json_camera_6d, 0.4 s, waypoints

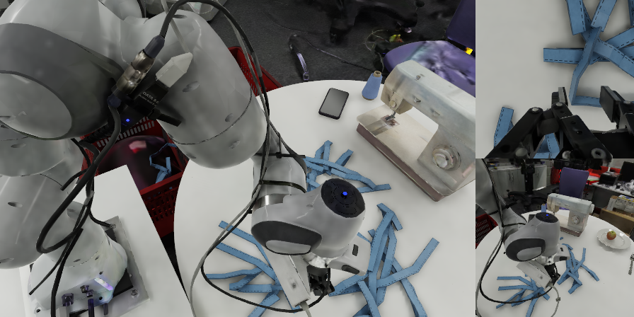R 156 276 760, -1 64 77, -39 -71 59, 42. Camera 843, 0 -64 -77
{"arm": {"position": [0.156, 0.276, 0.760], "rotation": [-0.922, 0.293, -0.254, -0.388, -0.709, 0.588], "gripper": 0.042}}

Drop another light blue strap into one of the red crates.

{"arm": {"position": [0.166, 0.281, 0.762], "rotation": [-0.912, 0.316, -0.261, -0.409, -0.703, 0.581], "gripper": 0.042}}
